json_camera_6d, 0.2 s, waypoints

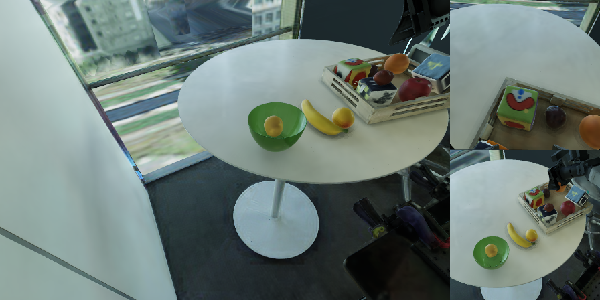R 496 -312 619, -35 -4 94, 86 -42 30, 63. Camera 457, -9 -69 -72
{"arm": {"position": [0.496, -0.312, 0.619], "rotation": [-0.376, -0.908, -0.183, 0.858, -0.416, 0.301], "gripper": 0.063}}

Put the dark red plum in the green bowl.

{"arm": {"position": [0.514, -0.324, 0.655], "rotation": [-0.263, -0.948, -0.181, 0.901, -0.308, 0.305], "gripper": 0.064}}
